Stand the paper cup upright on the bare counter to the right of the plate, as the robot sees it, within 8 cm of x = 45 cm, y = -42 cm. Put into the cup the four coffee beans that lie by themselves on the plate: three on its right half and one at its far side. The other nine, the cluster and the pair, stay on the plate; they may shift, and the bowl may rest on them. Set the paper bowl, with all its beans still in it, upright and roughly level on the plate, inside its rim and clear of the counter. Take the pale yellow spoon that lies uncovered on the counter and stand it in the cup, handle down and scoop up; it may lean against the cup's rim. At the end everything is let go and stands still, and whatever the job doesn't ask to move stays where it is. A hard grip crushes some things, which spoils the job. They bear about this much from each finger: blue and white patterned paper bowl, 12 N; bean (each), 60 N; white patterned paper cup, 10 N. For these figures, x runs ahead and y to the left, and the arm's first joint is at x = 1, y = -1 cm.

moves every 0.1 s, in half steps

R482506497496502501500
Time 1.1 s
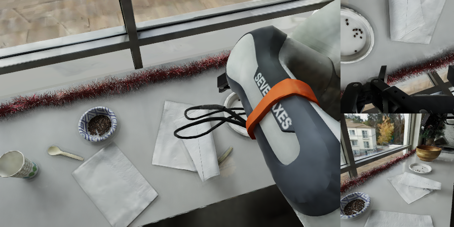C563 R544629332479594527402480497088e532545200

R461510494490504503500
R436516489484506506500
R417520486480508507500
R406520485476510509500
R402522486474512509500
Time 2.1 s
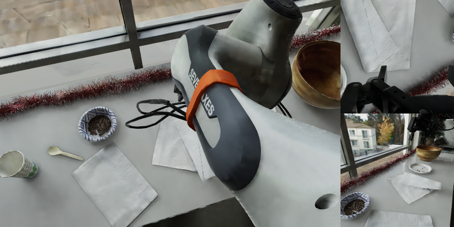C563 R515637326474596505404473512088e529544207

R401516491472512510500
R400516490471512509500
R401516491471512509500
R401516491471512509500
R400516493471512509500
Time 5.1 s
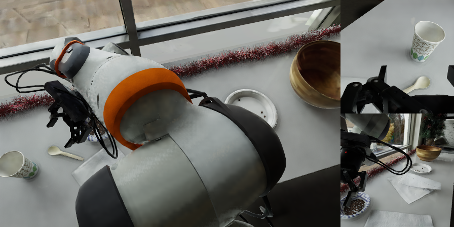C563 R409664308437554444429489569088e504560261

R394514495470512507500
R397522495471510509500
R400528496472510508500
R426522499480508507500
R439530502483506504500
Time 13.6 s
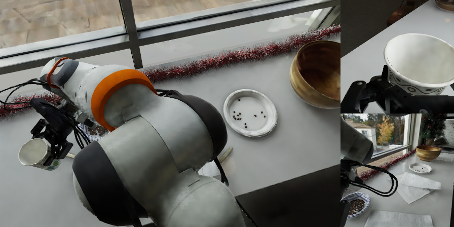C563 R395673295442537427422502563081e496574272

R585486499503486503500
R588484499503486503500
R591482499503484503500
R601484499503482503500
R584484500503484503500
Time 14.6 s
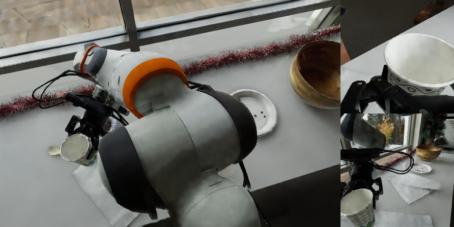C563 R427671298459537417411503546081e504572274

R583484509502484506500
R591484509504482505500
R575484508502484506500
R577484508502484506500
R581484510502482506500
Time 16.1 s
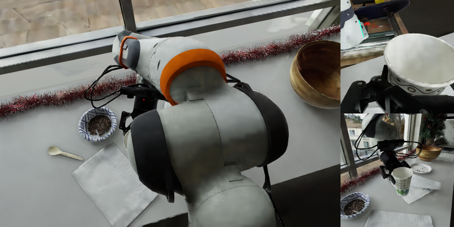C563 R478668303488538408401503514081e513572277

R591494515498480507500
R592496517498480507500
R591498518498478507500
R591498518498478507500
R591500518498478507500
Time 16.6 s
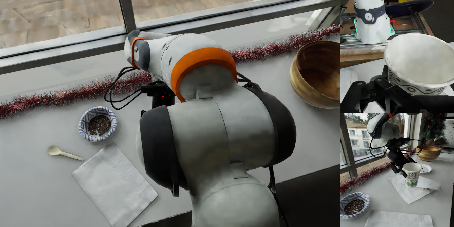C563 R496668305500538408400503502081e516573278

R592500517498480507500
R592500517498480507500
R592500517496480508500
R592500517496480508500
R591500518496480508500
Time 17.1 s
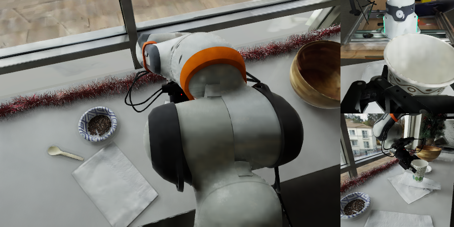C563 R513668307510538408401504490081e518574278

R592500517496480508500
R592500517498480507500
R591502515498480507500
R589504516498478507500
R591506518499478508500
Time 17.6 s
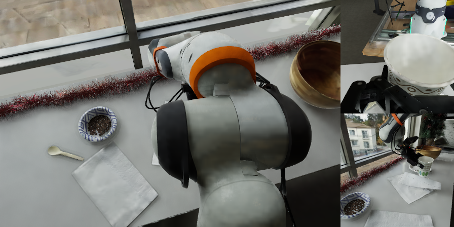C563 R534667310523537410403504477081e521574279

R591510518499478508500
R592512517499478508500
R594514515499478508500
R595516514499478508500
R573516509499482508500
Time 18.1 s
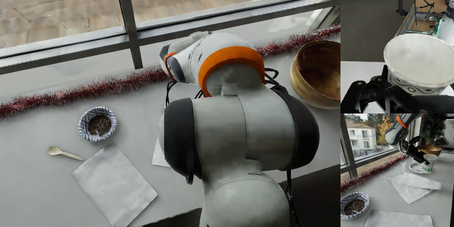C563 R552667313534536413407503464081e524574279

R575516508499482508500
R577516508499480508500
R589516509499478508500
R573514506499482508500
R575514505499482508500
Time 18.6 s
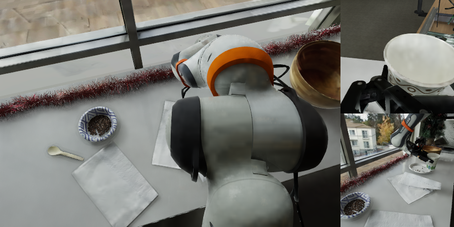C563 R567668315543536417411503455081e526574279

R579514507499480508500
R587514508499478508500
R572514505499482508500
R574514504499482508500
R578512505499480508500
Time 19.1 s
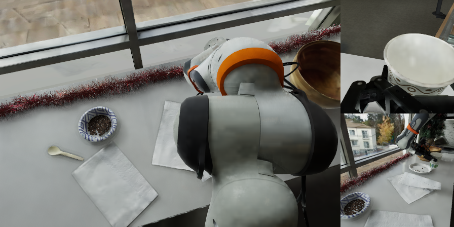C563 R582670317551535422416503446081e529574279

R587512508499476508500
R572512505499480508500
R574512504499480508500
R578510505501480510500
R587510508499478508500
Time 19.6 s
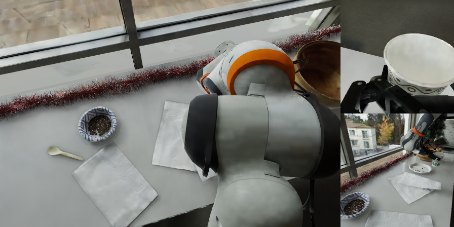C563 R598671320560535428422503437081e532574279

R571508503499482508500
R572514502499482508500
R575518505499480508500
R583522509499478508500
R568522506499482508500
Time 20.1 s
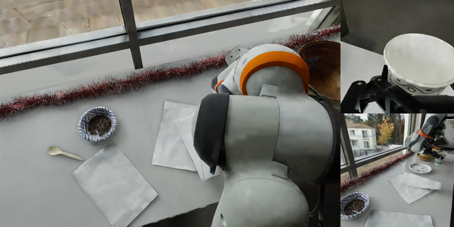C563 R614672321567535434429503430081e536575278

R566534504499484508500
R566548507498484510500
R567556509496486508500
R560554507496488508500
R549556509497490505500
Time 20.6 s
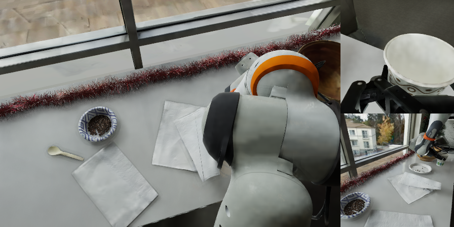C563 R626678321571536439434502425081e540577280

R534552513497492505500
R526548515500494506500
R518544516500496506500
R514538514500496506500
R510534512
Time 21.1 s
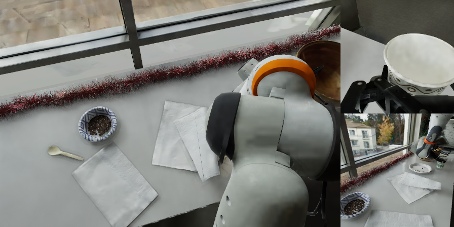C563 R630685322571536440435501424081e541581282

R507534512
R506532510
R505532509
R505532509
R505526509
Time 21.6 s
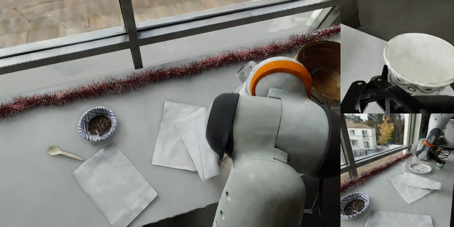C563 R630688322572536440436500423081e542583283

R504522507
R504518507
R502516506
R502514506
R502514506
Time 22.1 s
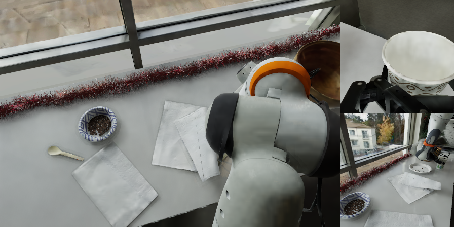C563 R630689323572536441436500423081e542584284

R501512504
R501510502
R501506502
hold
hold
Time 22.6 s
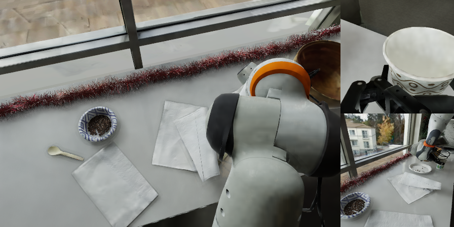C563 R631690323572537441437501423081e542585284

hold
hold
hold
R485492510498502501506
R473486520500500500506
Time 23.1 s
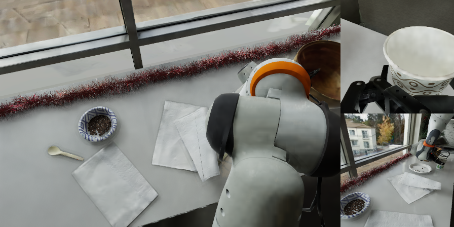C563 R630690324571538441436500423085e542585284

R453474537500500500505
R433464548
R423454552506502508500
R422446553513504515500
R431448545522504526460
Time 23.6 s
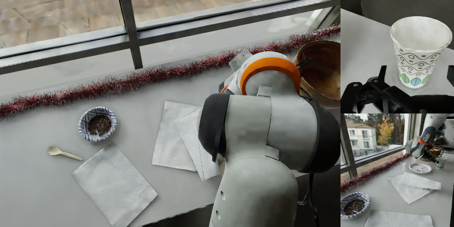C563 R620687334569545444436501423086e539583284

R439448536528506534460
R448460528532504538460
R455474524536504543460
R459488516535502541463
R461498509533502540473
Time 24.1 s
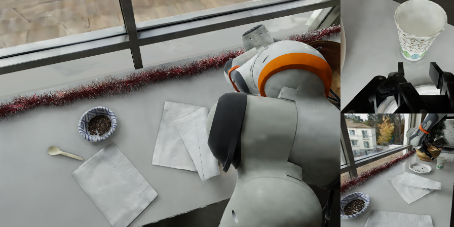C563 R613682343554570454434502425038e541575277

R457504508533502540483
R454506507536502540493
R451508510536502540500
R451508510536502540500
R448512512535502541500
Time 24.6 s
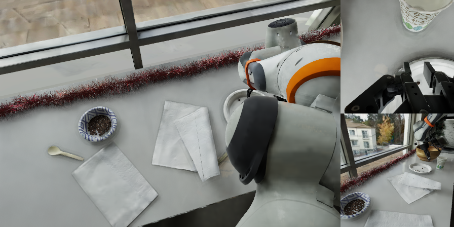C563 R609685348535589470431502427026e546569271

R446516514535502541500
R446522514533500540500
R449526511530500535500
R451524507524500529500
R456520503518500521500
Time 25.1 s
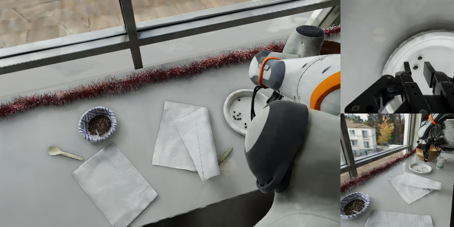C563 R603691355511599491429501429026e552567267

R459516501514498517500
R463514500510498512500
R466514497509498511500
R471514496508498509500
R471516496506498510500
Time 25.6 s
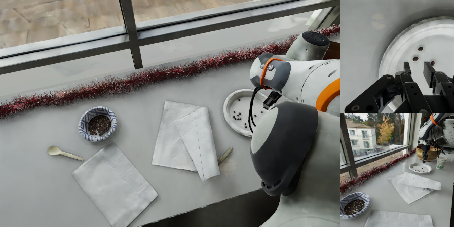C563 R600693357504600498429501430026e553567266

R472516498506498510500
R476514497504498507500
R479510494502498506500
R481508493
R481506493
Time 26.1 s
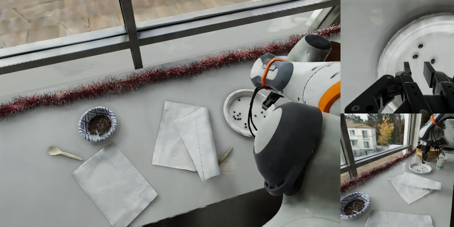C563 R599694357501600500429500430026e554568266

R481504493
R481504493
R484504493
R488500492
R495498494
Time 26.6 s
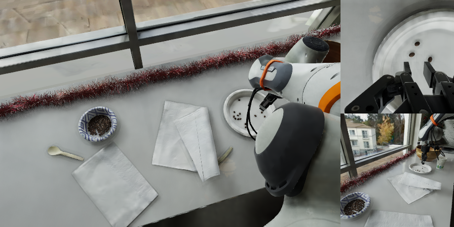C563 R597696357499600500429499429026e555568265

R498494494
R499492496
R500492497
R499494498
R499496498
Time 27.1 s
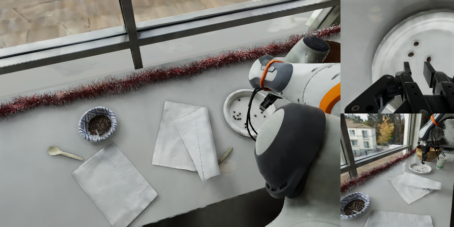C563 R597695356500600500429500429026e554567265

hold
hold
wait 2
R502506499500508500500
R504510499500518500500
R506516498499528498500
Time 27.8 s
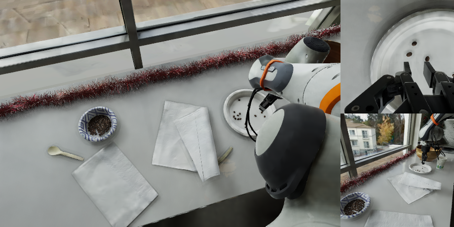C563 R596695356499600500428499430026e554567265

R512522498500538497500
R513526500500540497500
R513530503500540497500
R511532504499536496500
R511536507499534496500
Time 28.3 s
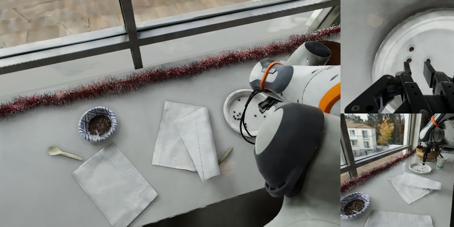C563 R597698354499600500414499448026e554567265

R509544508499526496500
R508550509499518498500
R509550511499512498500
R509546511500508497500
R510534512499506496500
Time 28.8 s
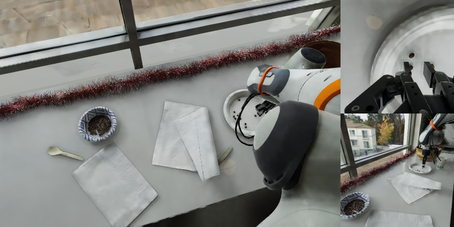C563 R597704354498600500411498455026e555570267

R510522512499506496500
R509516514499506496500
R510512515499504496500
R510512515499504496500
R510512512
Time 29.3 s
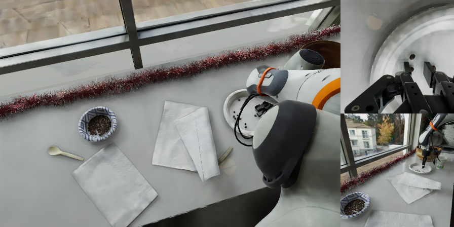C563 R597705354499600500410499456026e555570268

R509512514499504496474
R507512512500502497474
R505510506499500498476
R501510502500500500487
R499510498498500501493
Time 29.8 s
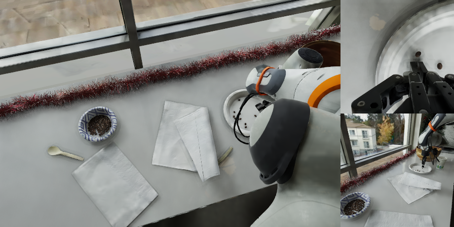C563 R599705356500600501409501458007e555571269

R500508497498500501493
R502488496498500501493
R502466493
R507426489
R511388483
R521354466
R527334451
R517370452
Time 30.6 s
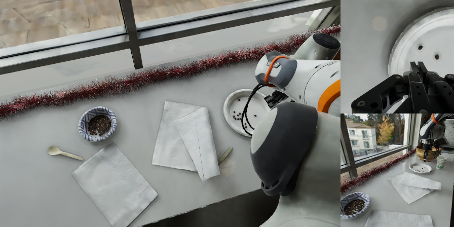C563 R603689356502600501409502459007e553566264

R522384439
R526396431498496504493
R534410419498494504493
R539416415500494506493
R539432410500496506493
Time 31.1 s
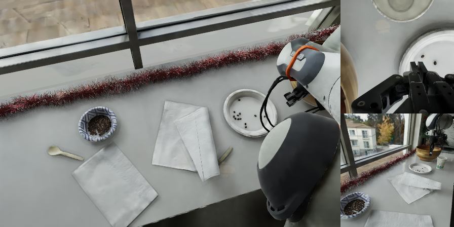C563 R612674348503600500409502459007e551560257

R539446410500496506493
R538462408500496506493
R536474409500494506493
R519480429501494507493
R516486435501494507493
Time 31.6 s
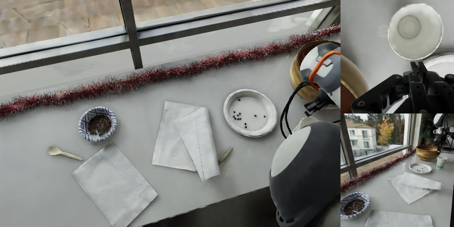C563 R623671337502600499409502459007e552557252

R511488441502494506493
R511488444501494504493
R506488451503496503493
R499492459503496503493
R494496468504496505493
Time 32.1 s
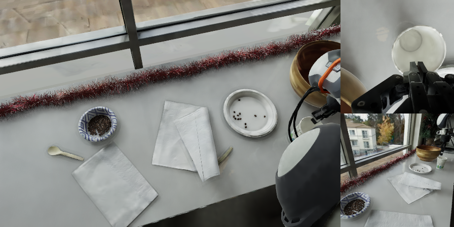C563 R627673330501600498409500459007e554557251

R492498472505494503493
R494500474505494503493
R495502475504496502493
R496504477504496502493
R498504478504496502493
